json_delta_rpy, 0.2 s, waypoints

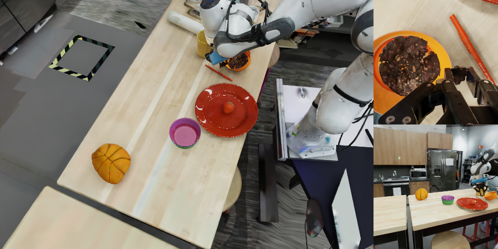R 379 -255 50, -25 -9 -96, 90 34 -27, 26. Camera 481 494 904, 4 -45 -89, -100 -7 -1

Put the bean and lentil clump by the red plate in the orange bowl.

{"arm": {"position": {"x": -5.4, "y": -2.3, "z": 5.0}, "grip": 0.18}}
